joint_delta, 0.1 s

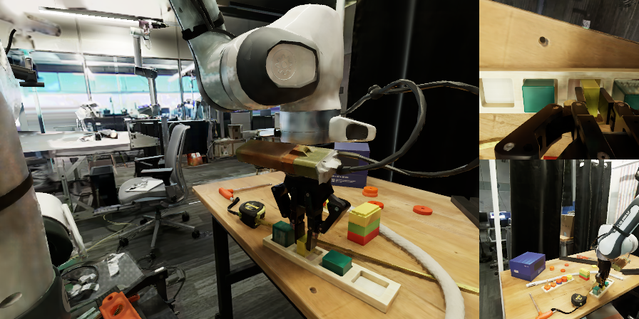R joints -3 -7 -13 -158 -2 153 -14, 380 -102 39, 0 1 -100, 0 100 1, 16. Camera 61 -307 261, 64 74 -21, 75 -66 -3

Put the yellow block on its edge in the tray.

R500511501499497511505484
